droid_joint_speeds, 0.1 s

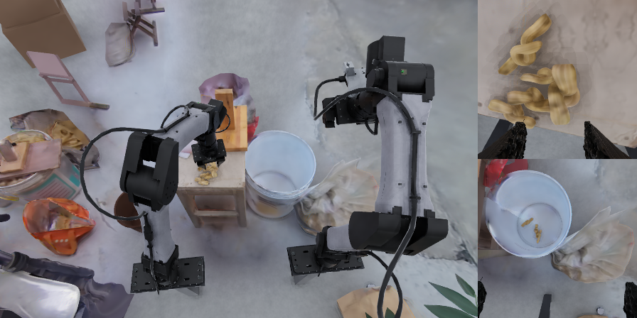R joints -12 78 100 -85 -5 -12, 277 -275 312, 46 -1 -89, 0 -100 1, 94. L joints -24 112 84 -64 0 -33, 324 87 62, -4 2 -100, 14 -99 -2, 43. Camera -141 19 834, 53 -3 -85, -10 -100 -2

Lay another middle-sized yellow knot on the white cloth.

[0.00, 0.00, 0.00, 0.00, 0.00, 0.00, 0.00, 0.01, 0.03, -0.10, 0.14, 0.00, 0.01, 0.55]
